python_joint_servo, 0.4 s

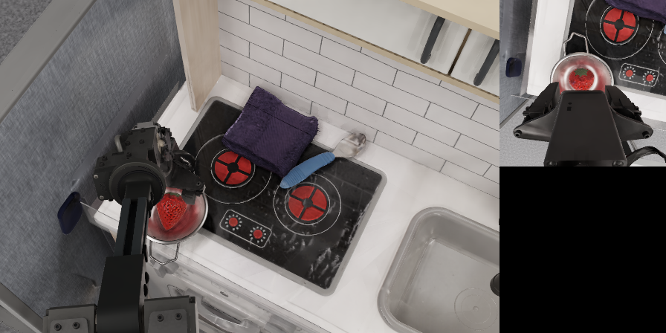R joints 34 -1 35 -4 46 21, 236 157 95, 17 5 -98, 25 -97 0, 56. Camera -13 -98 862, 38 21 -90, 49 -87 0
arm.servo_j([0.597, -0.010, 0.602, -0.070, 0.800, 0.370])
arm.gripper.move(0.056)

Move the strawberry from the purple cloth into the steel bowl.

finish()
